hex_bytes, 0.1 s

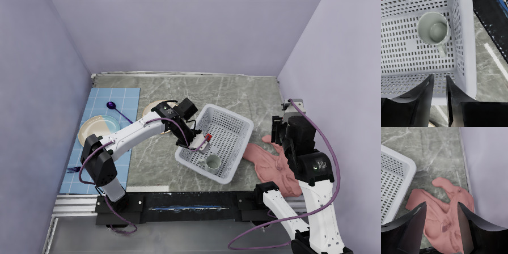R 352 653 377, 21 47 86, 96 -25 -11, 45. L 35 781 356, 59 76 -28, -56 14 -82, 18. Camera 970, 2 86 50, 100 -2 0

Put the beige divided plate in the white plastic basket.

80080080080080080077B77A80B78E8767D8816C9F
